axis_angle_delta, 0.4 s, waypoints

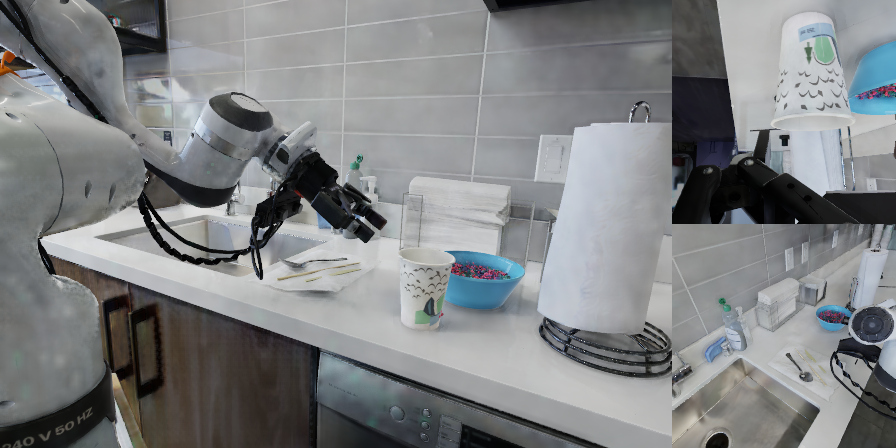R 454 10 143, 42 -70 -57, 86 51 1, 88. Camera 6 -419 294, 62 75 -22, 77 -63 3

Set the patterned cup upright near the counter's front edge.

position: -0.3 0.1 -0.2; rotation: 0.39 0.92 0.02 1.2
